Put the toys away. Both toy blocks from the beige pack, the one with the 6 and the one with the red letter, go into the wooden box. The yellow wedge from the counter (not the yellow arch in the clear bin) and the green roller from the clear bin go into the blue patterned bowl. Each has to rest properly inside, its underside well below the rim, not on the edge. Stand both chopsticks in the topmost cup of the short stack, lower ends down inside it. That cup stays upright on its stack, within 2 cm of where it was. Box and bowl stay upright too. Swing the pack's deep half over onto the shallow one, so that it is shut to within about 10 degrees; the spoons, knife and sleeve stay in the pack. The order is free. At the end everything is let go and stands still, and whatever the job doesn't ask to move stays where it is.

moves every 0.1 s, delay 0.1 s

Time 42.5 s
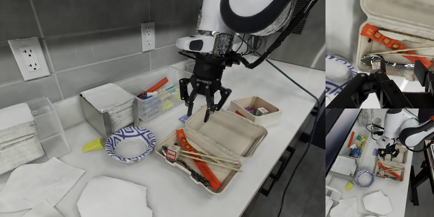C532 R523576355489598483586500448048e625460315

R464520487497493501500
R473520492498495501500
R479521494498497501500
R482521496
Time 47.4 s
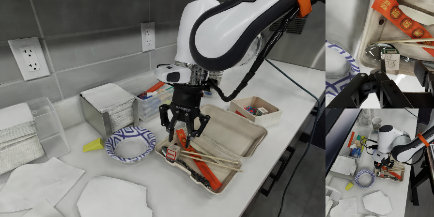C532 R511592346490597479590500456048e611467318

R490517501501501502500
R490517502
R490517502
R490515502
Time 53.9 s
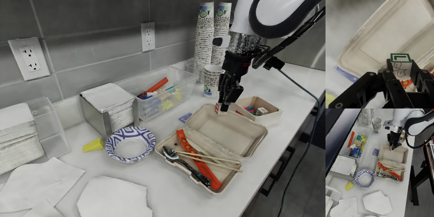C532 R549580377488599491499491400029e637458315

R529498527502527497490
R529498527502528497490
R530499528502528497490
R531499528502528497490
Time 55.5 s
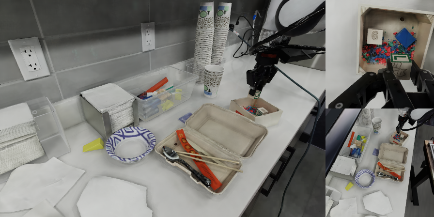C532 R586581405497600499411497454029e644457317

R504538515501505497490
R500531512502503498490
R498526511
R497522510
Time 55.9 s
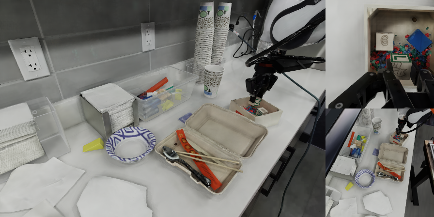C532 R590591407500600499408500461029e639459322

R496519509
R496515508
R496514508
R496513507
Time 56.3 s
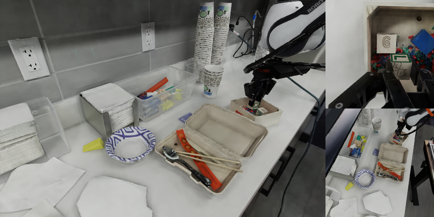C532 R591595408501600499408501462029e636460324

R496514507
R496513507
R495513507
R495513507
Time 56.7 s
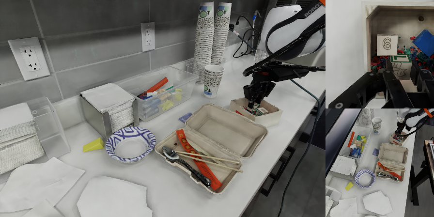C532 R591597408501600499407501463029e635460325

R495511507
R495509507
R495507507
R494505506
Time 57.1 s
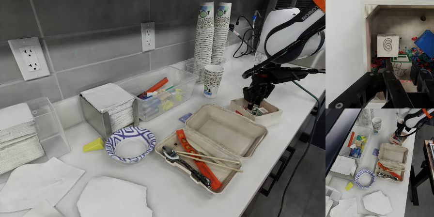C532 R591599408501600499407501463029e634460326

R495504506
R497503505
R499501505
R500500504
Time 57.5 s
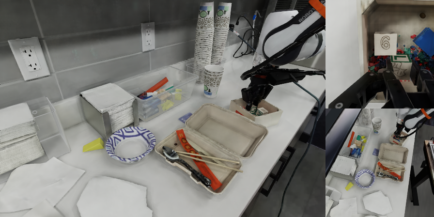C532 R590600409500600500407500462029e633461327

R500500502
hold
hold
hold
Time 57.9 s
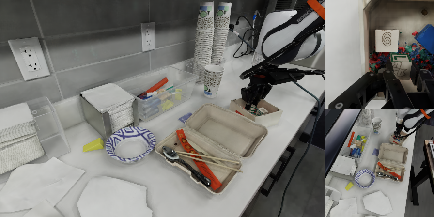C532 R590600410500600500408500462029e632461327

hold
R500500499499500500515
R500500499499500500515
R500500499499500500515
R501500499499500500508
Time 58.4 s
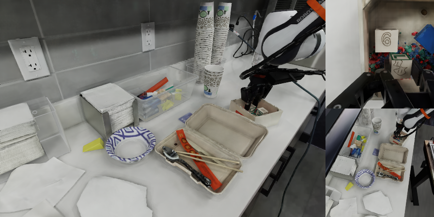C532 R589600410500600500407500462040e632461328

hold
hold
hold
hold
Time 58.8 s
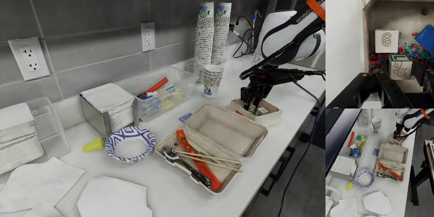C532 R590601410500600500408500462044e632461328

hold
hold
hold
R500486500
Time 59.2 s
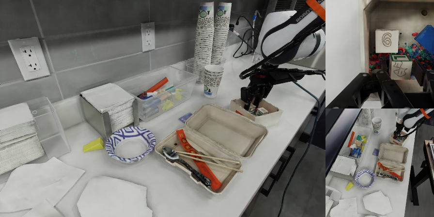C532 R590600409500600500408500462044e632461328

R500473500
R499459499
R500449497
R498447489502498500500
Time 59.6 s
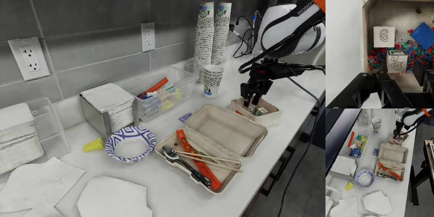C532 R588595410499600498408499462044e634460326

R495450482503496500500
R489463471504493501500
R483475462505491501500
R480487455505490501500
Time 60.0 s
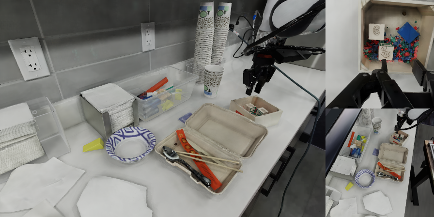C532 R585581407497600499410497456044e641458319

R479495452505489501500
R478498452505489502500
R478499455506489503500
R477499456507488504500
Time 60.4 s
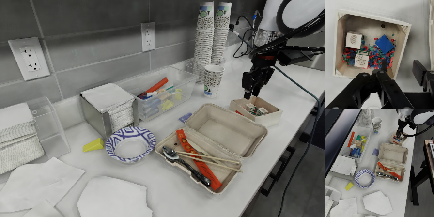C532 R579579395496600500416497447044e645456313

R477499457507488504500
R477498457507487505500
R477498457507487505500
R477498457507487505500
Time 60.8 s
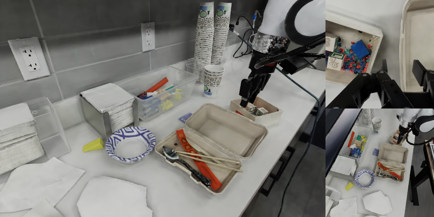C532 R569580382493600502424496435044e649456308

R477498457507486505500
R477498457507486505500
R477498457506486505500
R477498458506486505500
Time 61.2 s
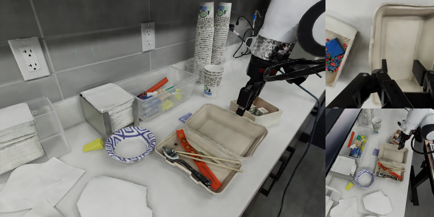C532 R562579371490599504432496427044e651456305

R477498458506486506500
R476499458506486506500
R476499457506486506500
R476499457505486506500
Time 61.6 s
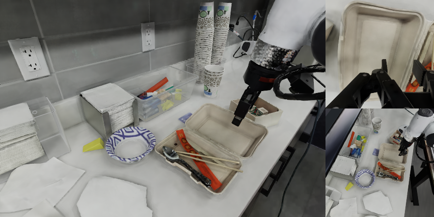C532 R555579359486599507443497418044e652456303

R475498457505486506500
R476501460504487506495
R476505462504488505495
R479513470503490505500
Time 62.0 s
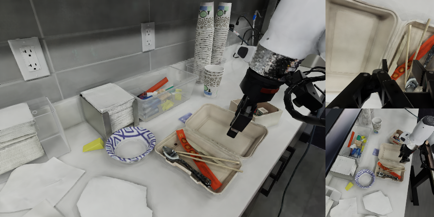C532 R546579345481598508456499410040e652456303

R481519477503492504500
R486519486502495503500
R489520491502496503500
R490519494501497503500
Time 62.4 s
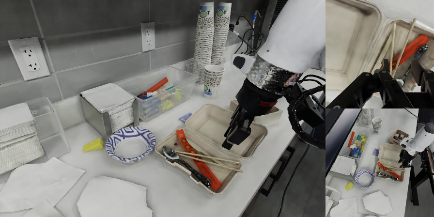C532 R542582339478597508462499407038e649456303

R491517495501497502500
R493513496501498502500
R494511496501498502500
R493509497502498502500
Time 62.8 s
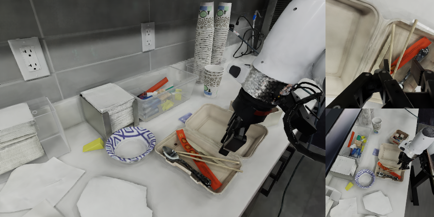C532 R540588338478597508464499407038e643456305

R493509497502498502500
R493508498502499502500
R493509499
R493509499
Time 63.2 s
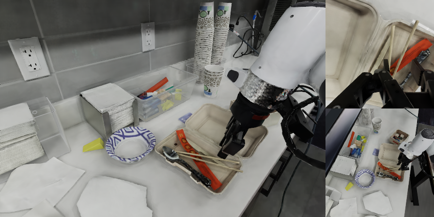C532 R540590338478597508464499407038e641456306

R493507499
R494504499
R494502499
R495501499
